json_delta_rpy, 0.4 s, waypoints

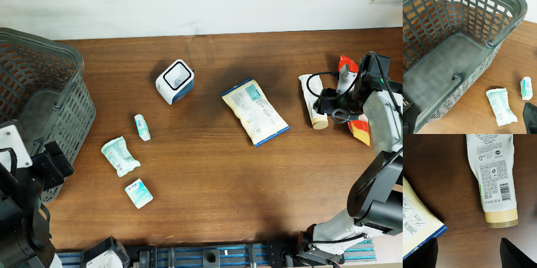R 383 -341 134, 34 13 -93, -21 -96 -21, 51. L 199 339 375, 73 29 -62, 37 -93 0, 89. Camera 15 30 919, 36 -2 -93, -5 -100 0

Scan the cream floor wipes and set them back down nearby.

{"right": {"position": {"x": -52.4, "y": 44.6, "z": -4.8}, "rotation": {"roll": 26.5, "pitch": -5.8, "yaw": -18.4}, "grip": 0.52}, "left": {"position": {"x": -0.1, "y": 0.0, "z": -0.3}}}
